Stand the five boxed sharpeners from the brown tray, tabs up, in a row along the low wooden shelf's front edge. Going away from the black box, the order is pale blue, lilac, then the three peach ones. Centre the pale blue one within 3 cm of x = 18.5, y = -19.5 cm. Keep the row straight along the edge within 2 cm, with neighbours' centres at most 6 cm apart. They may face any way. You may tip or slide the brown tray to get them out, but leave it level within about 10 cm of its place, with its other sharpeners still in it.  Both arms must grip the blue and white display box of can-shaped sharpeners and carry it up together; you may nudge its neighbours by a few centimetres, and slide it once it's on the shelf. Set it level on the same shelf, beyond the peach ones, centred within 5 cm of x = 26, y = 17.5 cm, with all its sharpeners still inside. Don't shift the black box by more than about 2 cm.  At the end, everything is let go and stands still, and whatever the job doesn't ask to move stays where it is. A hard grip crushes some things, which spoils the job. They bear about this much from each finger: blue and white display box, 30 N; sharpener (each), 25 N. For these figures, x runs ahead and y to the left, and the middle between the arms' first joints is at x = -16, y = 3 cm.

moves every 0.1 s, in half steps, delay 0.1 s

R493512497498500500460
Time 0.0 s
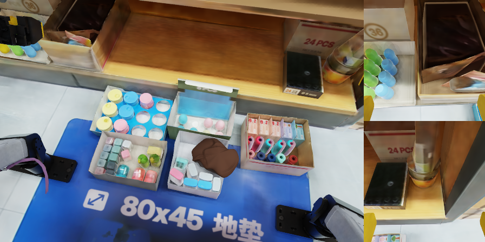C561 R615600331515554583598503481084 L400603377516557581598501480093

R488522492494500501460
R472552483486498501460
R456574474482496501473
R442602462474496503483
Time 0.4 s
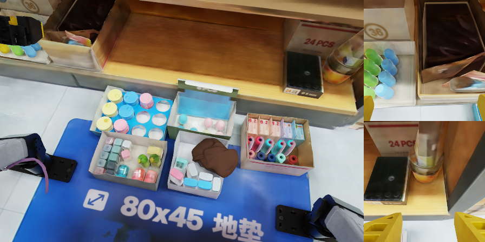C561 R611607330512558580599503484031 L400603377516557581598501480093

R438618455470500504500
R438628453468502502500
R444632452466504502500
R455618456469508500500
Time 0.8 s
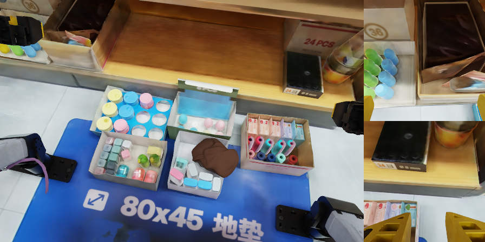C561 R597627323504571570600503491028 L400603377516557581598501480093

R462606460471510499500
R474580468480512500500
R485560474486514499500
R499536482491514498500
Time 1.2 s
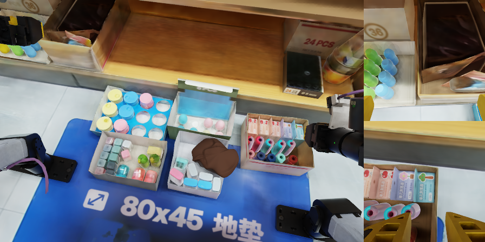C561 R590643318503581559600502492028 L400603377516557581598501480093

R502522487496512499500
R507512493498510498500
R507508495498508498500
R505504495
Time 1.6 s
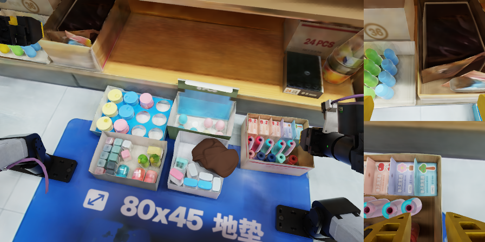C561 R589645317505582557599502489028 L400603377516557581598501480093

R505502495
R505502495
R503502495
R503504495
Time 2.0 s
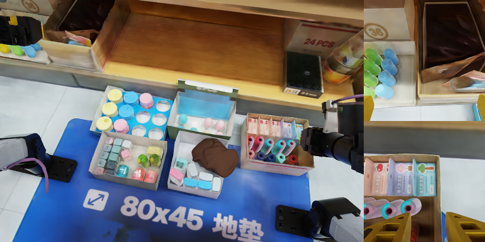C561 R590645317506582557599502487028 L400603377516557581598501480093

R503504495
R503504495
R501504496
R502502498
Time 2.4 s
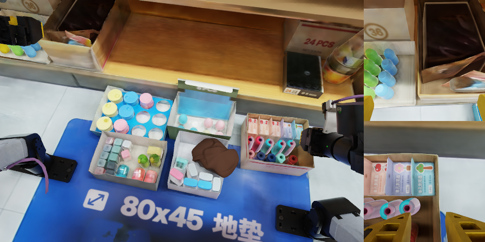C561 R590645317507582557599501487028 L400603377516557581598501480093

hold
hold
hold
R508520499496500501500
R516538497492500501500
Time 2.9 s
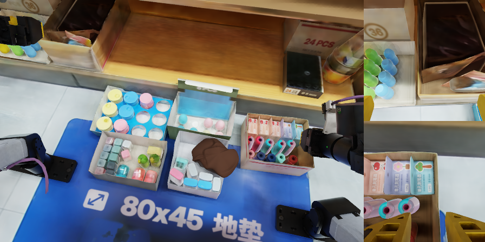C561 R591647316508583555599500486028 L400603377516557581598501480093

R518552499490500502500
R513546506494498503500
R501536518501494504500
R494530523505492505500
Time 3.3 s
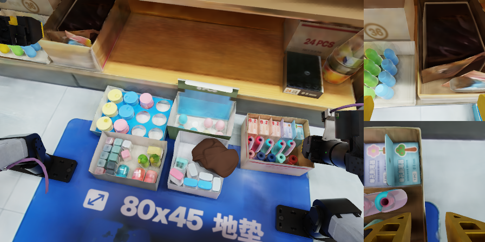C561 R594656313511587549598498482028 L400603377516557581598501480093

R492516524507492505500
R492502524509494504500
R492492524509494504500
R494492520507494505500
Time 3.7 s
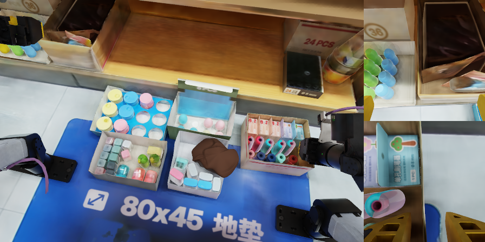C561 R594658314510586550599498483028 L400603377516557581598501480093

R493494516505496503500
R493494516505496503500
R494494513505496503500
R496494511505496503500
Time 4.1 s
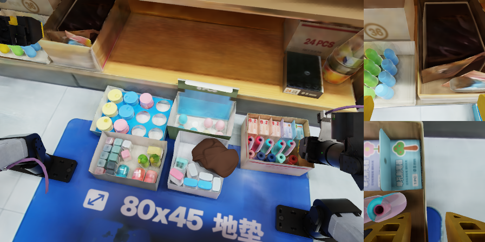C561 R594658315508586551599499484028 L400603377516557581598501480093

R497494507
R499496504
hold
hold
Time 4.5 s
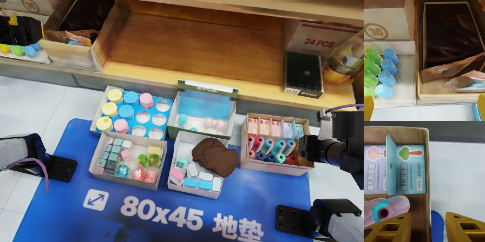C561 R593657316507585552599501486028 L400603377516557581598501480093

R500498500500500500478
R500498500500500500478
R500498500500502500492
hold
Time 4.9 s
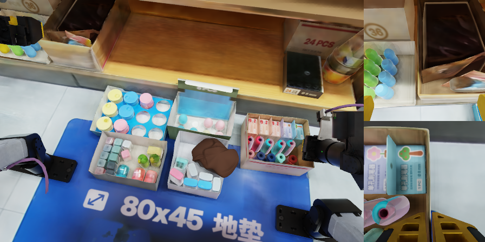C561 R593657316507585552599501486002 L400603377516557581598501480093

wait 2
R502490489
R503482481
R506486458498504500500
R509486441498506500500
R507496442
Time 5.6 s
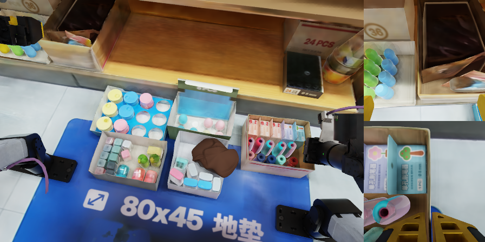C561 R594656312507585552599501485003 L400603377516557581598501480093

R505508452
R502514469
R503516481
R502512489
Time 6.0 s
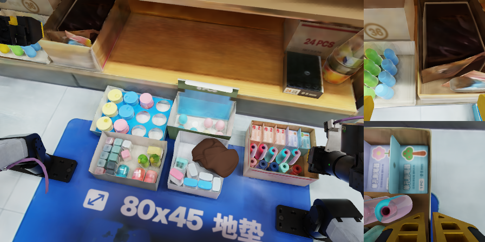C561 R594655308508584553599501484003 L400603377516557581598501480093

R502512489
R502512489
R502512489
R502510491
R501506494
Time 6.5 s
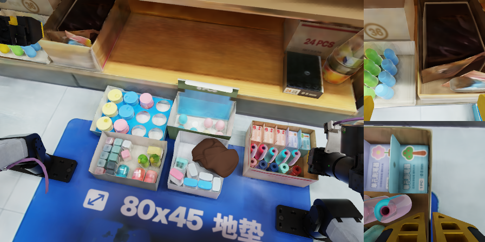C561 R594656307508585553599501484003 L400603377516557581598501480093

R499504496
R499504496
R499502496
hold
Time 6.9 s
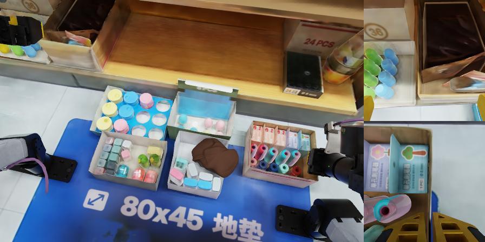C561 R594656307508585552598501483003 L400603377516557581598501480093

hold
R500502498500500498515
R500502498500500498515
R500500500500500498509
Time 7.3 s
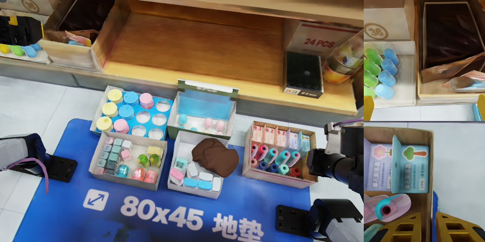C561 R594656307508585552598501483017 L400603377516557581598501480093

hold
hold
hold
R504486499
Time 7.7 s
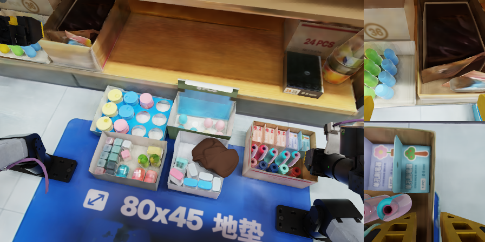C561 R594656306508585552599501483018 L400603377516557581598501480093

R502468500
R496446503502500500500
R490424512506500501500
R462438524515502503500
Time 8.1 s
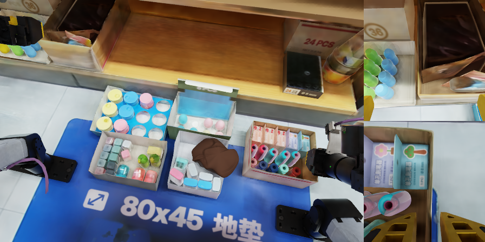C561 R593652306508585552599501484018 L400603377516557581598501480093

R438462530520504506500
R414482539526510507500
R410484554537520511500
R420486562537528513500
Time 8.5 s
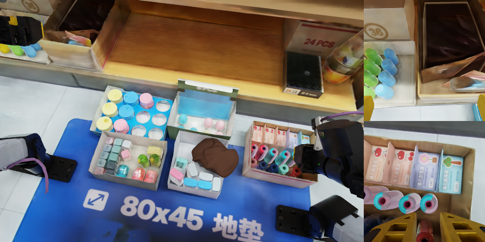C561 R577649309502581558600503494018 L400603377516557581598501480093

R435490565537532513500
R457488561531528512500
R469490553525522512500
R483488538518514511500
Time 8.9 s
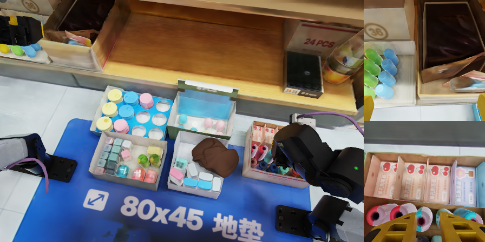C561 R570651316506576565599506484018 L400603377516557581598501480093

R491486526514510508500
R495488517511506506500
R496492513509504502500
R498494513506504501500
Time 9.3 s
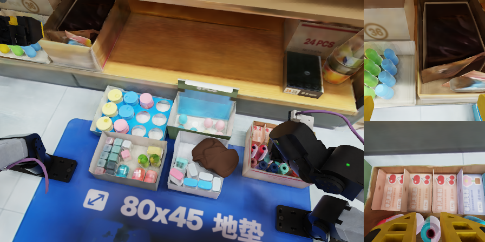C561 R569650317506574567598509482018 L400603377516557581598501480093

R498494511506502501500
R498494509
R499496506
hold
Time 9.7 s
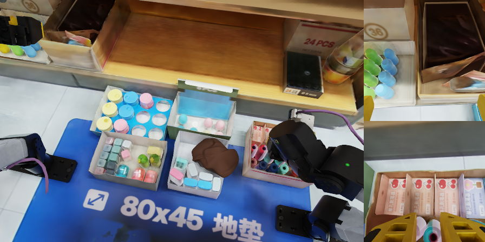C561 R569649318506572569598510482018 L400603377516557581598501480093

hold
hold
hold
R504510509498502498500
R506518519498506498500
